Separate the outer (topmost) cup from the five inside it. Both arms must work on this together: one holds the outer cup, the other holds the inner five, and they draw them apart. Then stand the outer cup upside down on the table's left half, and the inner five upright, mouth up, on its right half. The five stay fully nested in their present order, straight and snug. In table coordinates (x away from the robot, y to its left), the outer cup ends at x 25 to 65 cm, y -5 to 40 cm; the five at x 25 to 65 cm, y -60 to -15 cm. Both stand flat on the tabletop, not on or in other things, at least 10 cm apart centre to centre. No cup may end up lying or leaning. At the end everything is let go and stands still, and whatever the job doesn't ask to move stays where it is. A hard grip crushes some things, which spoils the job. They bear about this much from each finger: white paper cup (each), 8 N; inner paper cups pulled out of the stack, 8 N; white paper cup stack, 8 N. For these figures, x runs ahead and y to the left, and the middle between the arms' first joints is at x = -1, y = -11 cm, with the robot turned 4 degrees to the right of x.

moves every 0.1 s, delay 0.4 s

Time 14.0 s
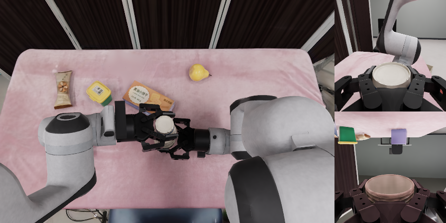C568 R491674295400499507493500400072e543564248 L505642297597521511512499401054e430544208

L496495494
L496500494
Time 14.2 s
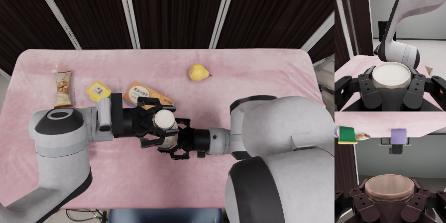C568 R491674295400499507493500400072e543564248 L505633298597520512512500401054e427543202

L497500494
L497499494
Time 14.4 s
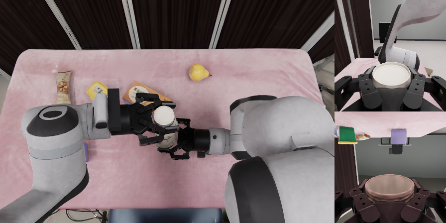C568 R491674295400499507493500400072e543564248 L505630298597520512512500401054e425543199

L497498495
L498497497
